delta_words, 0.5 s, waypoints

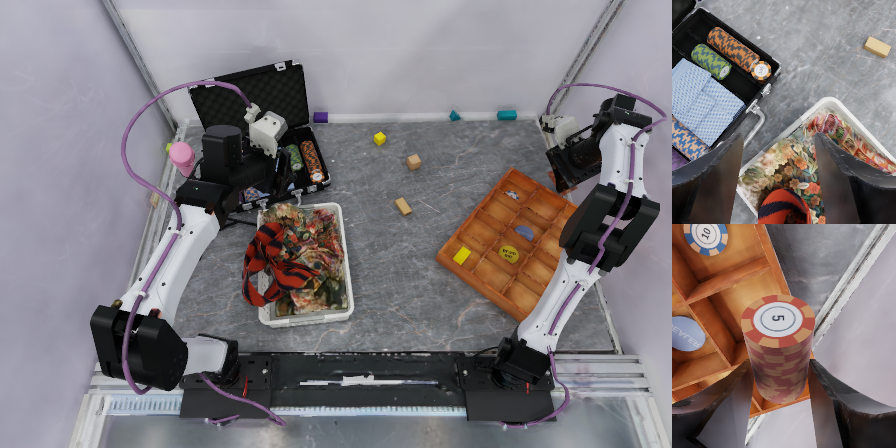R 545 838 581, -6 95 31, 89 -9 45, 39. L -132 697 528, 50 48 72, 82 -1 -57, 52. Camera 960, -2 87 49, 100 2 0

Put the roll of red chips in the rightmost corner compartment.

R right 48 down 22 near 78 tipnear 18 ccw 20 tipright 6 close 19 L left 4 down 14 near 2 tipnear 2 tipleft 2 open 1
